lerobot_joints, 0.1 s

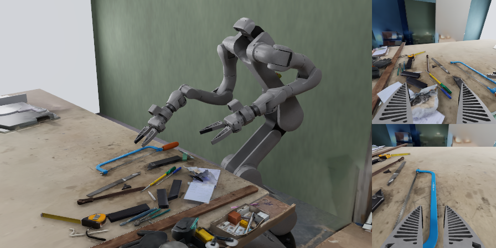R joints -61 -11 -10 -125 1 -56 13, 568 -84 49, 76 34 -56, 41 -91 0, 53. L joints 126 -18 -7 -163 5 17 -19, 334 268 183, 92 2 -39, 2 -100 0, 119. Camera 974 1751 835, -32 -88 -34, -94 34 0
{"right_j1.pos": -60.5, "right_j2.pos": -11.0, "right_j3.pos": -10.2, "right_j4.pos": -124.9, "right_j5.pos": 1.4, "right_j6.pos": -55.5, "right_j7.pos": 13.4, "right_grip.pos": 44, "left_j1.pos": 126.2, "left_j2.pos": -17.9, "left_j3.pos": -6.5, "left_j4.pos": -162.9, "left_j5.pos": 5.2, "left_j6.pos": 17.3, "left_j7.pos": -19.0, "left_grip.pos": 100}

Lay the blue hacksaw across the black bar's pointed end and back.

{"right_j1.pos": -59.6, "right_j2.pos": -11.1, "right_j3.pos": -10.8, "right_j4.pos": -123.7, "right_j5.pos": 1.4, "right_j6.pos": -55.0, "right_j7.pos": 13.6, "right_grip.pos": 44, "left_j1.pos": 126.2, "left_j2.pos": -17.9, "left_j3.pos": -6.5, "left_j4.pos": -162.9, "left_j5.pos": 5.2, "left_j6.pos": 17.3, "left_j7.pos": -19.0, "left_grip.pos": 99}
